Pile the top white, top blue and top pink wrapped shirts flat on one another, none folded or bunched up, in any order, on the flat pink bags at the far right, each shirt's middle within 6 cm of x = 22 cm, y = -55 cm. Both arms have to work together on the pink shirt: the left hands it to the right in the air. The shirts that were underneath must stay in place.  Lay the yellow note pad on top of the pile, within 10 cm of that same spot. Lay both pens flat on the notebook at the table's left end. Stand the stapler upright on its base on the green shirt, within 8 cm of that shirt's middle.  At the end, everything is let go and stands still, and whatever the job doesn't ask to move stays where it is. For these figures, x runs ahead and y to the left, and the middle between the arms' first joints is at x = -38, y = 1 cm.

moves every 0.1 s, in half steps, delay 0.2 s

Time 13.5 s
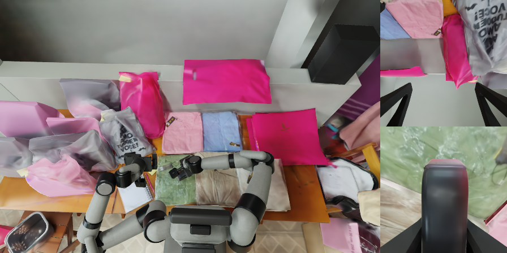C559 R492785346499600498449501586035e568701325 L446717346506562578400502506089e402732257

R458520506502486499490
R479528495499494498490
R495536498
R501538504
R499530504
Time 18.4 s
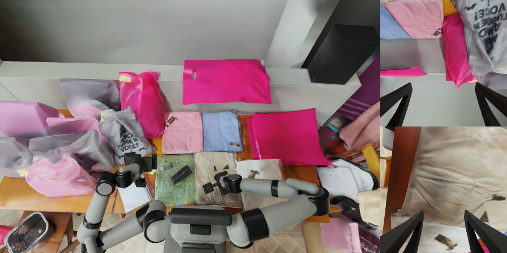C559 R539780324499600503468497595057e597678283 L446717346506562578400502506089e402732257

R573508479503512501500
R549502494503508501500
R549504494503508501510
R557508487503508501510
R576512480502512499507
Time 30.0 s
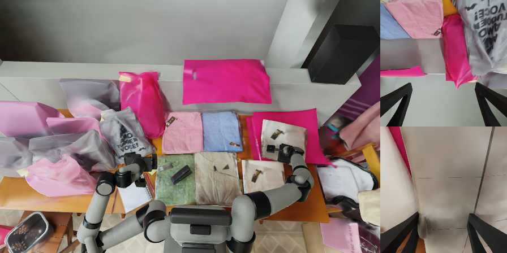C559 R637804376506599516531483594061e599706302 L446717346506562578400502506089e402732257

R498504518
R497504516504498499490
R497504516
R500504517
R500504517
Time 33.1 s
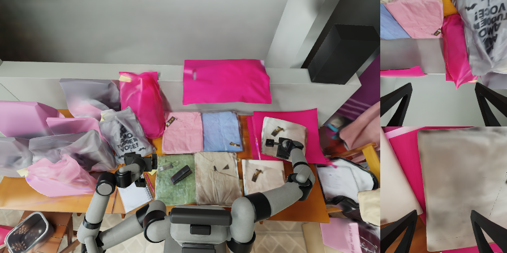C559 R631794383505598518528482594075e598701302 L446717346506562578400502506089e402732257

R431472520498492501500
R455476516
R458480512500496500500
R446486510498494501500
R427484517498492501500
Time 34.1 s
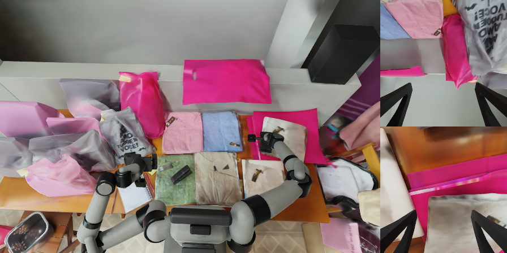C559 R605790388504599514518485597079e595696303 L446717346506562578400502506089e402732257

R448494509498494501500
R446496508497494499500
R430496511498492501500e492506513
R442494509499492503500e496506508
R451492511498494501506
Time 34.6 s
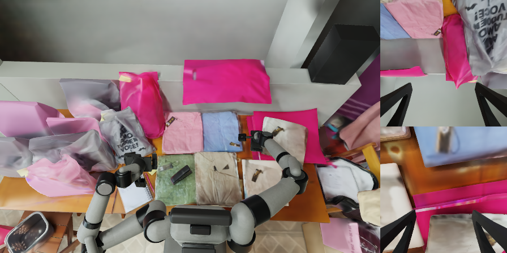C559 R592790391503599513513487598079e593696306 L446717346506562578400502506089e402732257

R449500507497496499506
R431498513497492499500
R446496510498492501500
R450496509498494501500
R449494511499494498500
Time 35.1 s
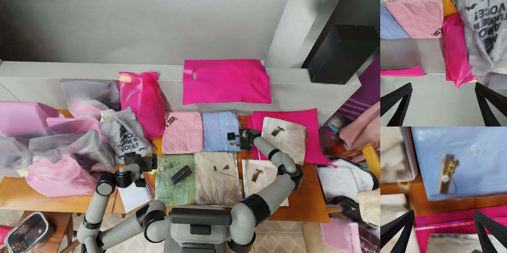C559 R576790394500599511507489599083e590697310 L446717346506562578400502506089e402732257

R435494514499492498500
R451492511499494498500
R465492508499496498506
R471492508499496498506
R468494507
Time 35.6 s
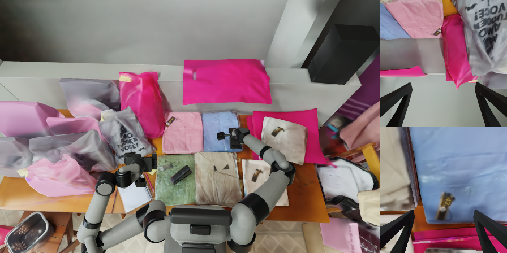C559 R562791396499600510502490599085e585699315 L446717346506562578400502506089e402732257

R471492508499496498500
R481492507
R487492506
R494492506
R496492506499500498500
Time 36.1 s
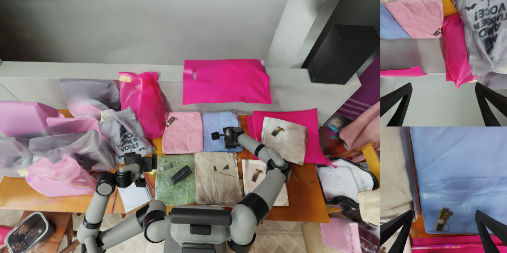C559 R555791396499600509498491600088e583700317 L446717346506562578400502506089e402732257

R495492504
R493492504
R494492506502498499500
R498492505
R501492504
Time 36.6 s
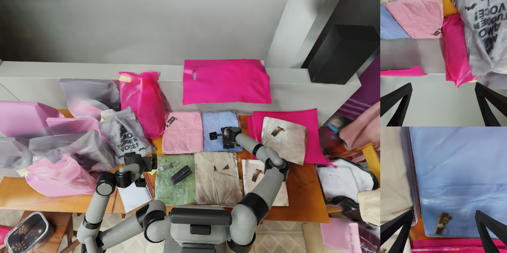C559 R552791397499600508497492600088e581700318 L446717346506562578400502506089e402732257

R501492504
R503492503
R503492503
R504492505
R504492505
R501494504
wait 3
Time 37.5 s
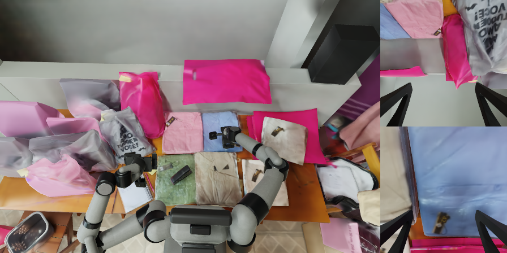C559 R552791397500600509497491600088e581701319 L446717346506562578400502506089e402732257

hold
R489522499
R478542499500502500500
R476542498
R482542496
R494536500
R497528499
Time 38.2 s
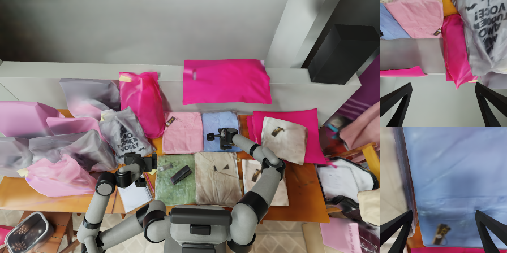C559 R548796398499600509497491600088e579704320 L446717346506562578400502506089e402732257

R497526497
R500522500
R502524499
R499518498
R499512498498502501478
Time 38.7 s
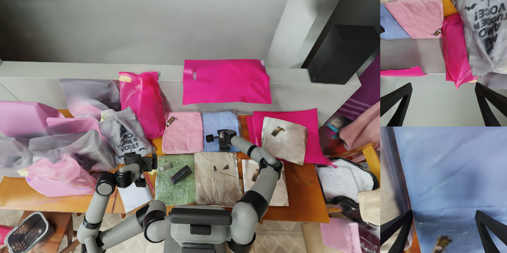C559 R548801398500600509498491600088e578706321 L446717346506562578400502506089e402732257

R501510497498502501478
R501512496498500501486
R502514493
R502512493
R502508493
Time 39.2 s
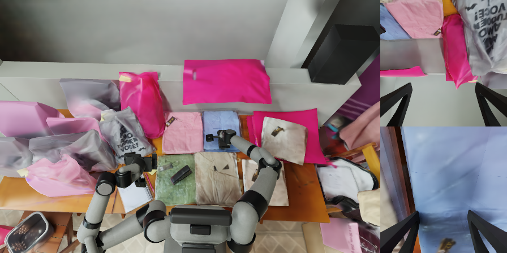C559 R548801399499600510498490600066e577707322 L446717346506562578400502506089e402732257

R501508496
R501512497496500499500
R501514497
R501514496496500499500
R499512496494500500500
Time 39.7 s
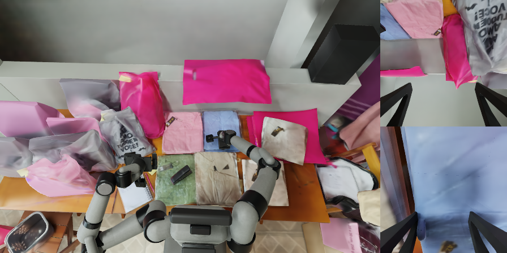C559 R548803398500600508498492600066e577708322 L446717346506562578400502506089e402732257

R498514494494500500500
R499512496
R499508496
R499506496498500501488
R498506494498500501488
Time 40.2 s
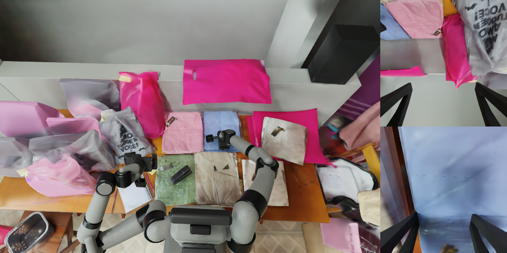C559 R548804398500600506498494600066e576709323 L446717346506562578400502506089e402732257

R498504494498500501490
R499504496498500501490
R499504496498500501491
R498504494
R499504496
R499504496
R499504496
R499504496
R499504496
R499504496
R499504496
R499504496
R499504496
R499504496
R499504496
R499502496
R499478498
R498456501
R505420515513500500490
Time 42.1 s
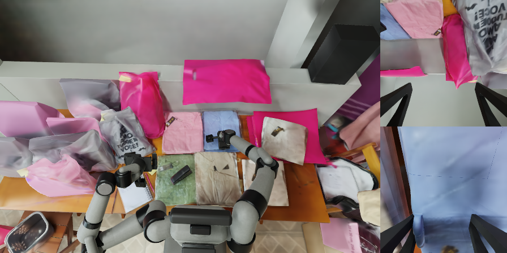C559 R548804398500600505498495600064e577708322 L446717346506562578400502506089e402732257

R505388534529502498490
R511364549544502498490
R515360550546502499490
R526364540546504499490
R537366534546506499490
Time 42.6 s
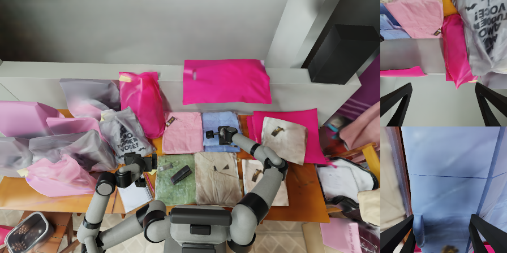C559 R547786401499598520497480598064e581699318 L446717346506562578400502506089e402732257

R551366525548508498490
R563366518546510497490
R576376512546510497490
R584382509547512496490e542468426
R584414505533514497490e533480442
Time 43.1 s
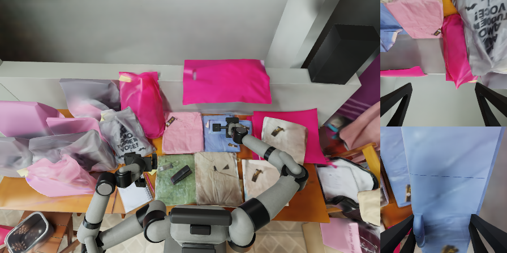C559 R556759405500585553501447585064e591687306 L446717346506562578400502506089e402732257

R581436508520516497490
R575448510516514497490
R577456509516514497490
R581462508516514497490
R583468507514514497490
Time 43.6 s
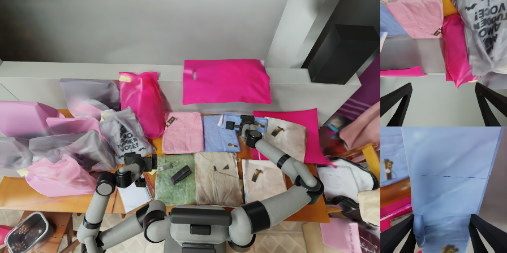C559 R576748403509575566509434574064e598683294 L446717346506562578400502506089e402732257

R558468508512510498490
R558468508512510498490
R565466509514512497490
R581464508513514495490
R564466508511512496490
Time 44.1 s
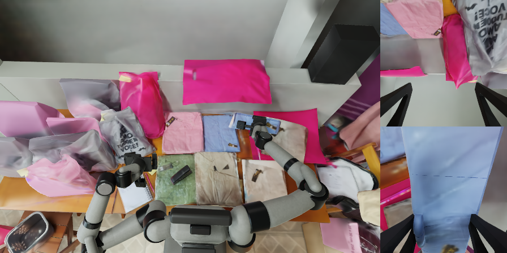C559 R591748402516572567515431571064e600683290 L446717346506562578400502506089e402732257

R558466508512510498490
R565464509514510497490
R580466506514514497490
R567468504513512495490
R558466508513510495490
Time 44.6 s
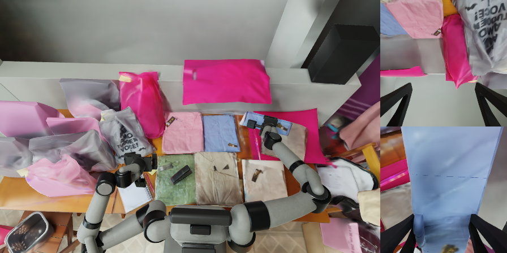C559 R608748401524570567521429567064e601684288 L446717346506562578400502506089e402732257

R563464510514510497490
R577464509514514497490
R565466505511512496490
R558470514511510496490
R563468525514512497490
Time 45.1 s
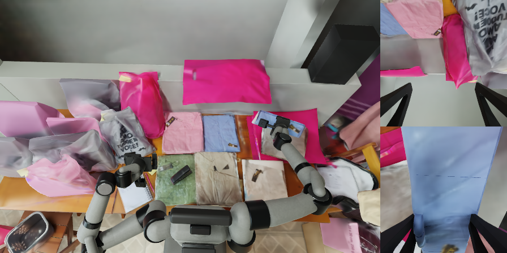C559 R622748401531567567526426562064e602686287 L446717346506562578400502506089e402732257

R573468528515514495490
R571474533513510495490
R563478542511506496490
R535476534509502497490
R533476540508502497490
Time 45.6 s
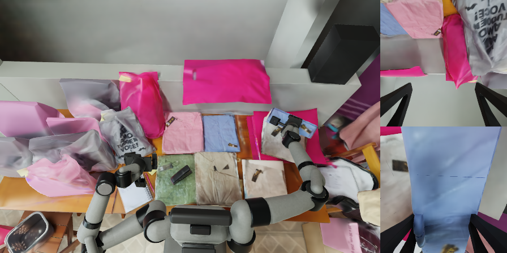C559 R641749405539563567531423555064e602690292 L446717346506562578400502506089e402732257

R543476551509502495490
R534474543509502495490
R531482542508502497490
R540482556508504497490
R530476549509504497490
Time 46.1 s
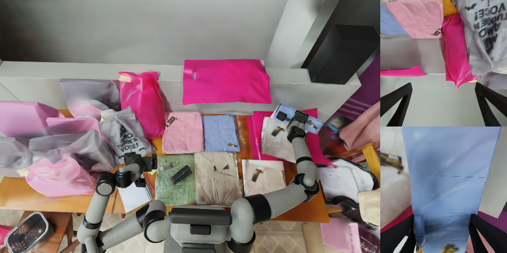C559 R650750412541562567531421554064e599696300 L446717346506562578400502506089e402732257

R523490547508502497490e468534555
R532480555511502496490e456544568
R519496538506502500490
R496524518
R491534511501498502490
